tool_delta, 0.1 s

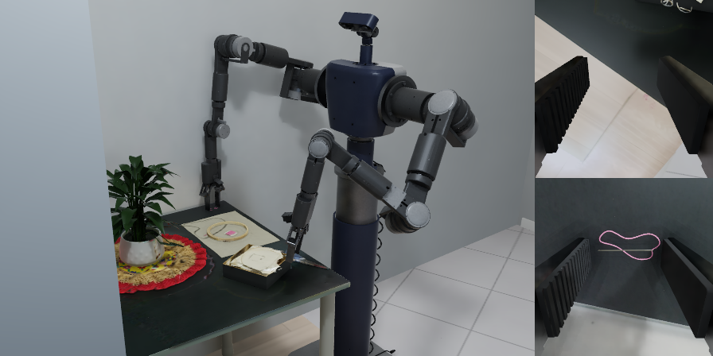R -226 881 2079, 0 100 -1, -65 -1 -76, 49. L 73 742 1397, -19 98 8, 38 -1 93, 47. Camera 893, 0 34 94, 100 0 0

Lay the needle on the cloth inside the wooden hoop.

R500500499500500500494 L500500500500500500501
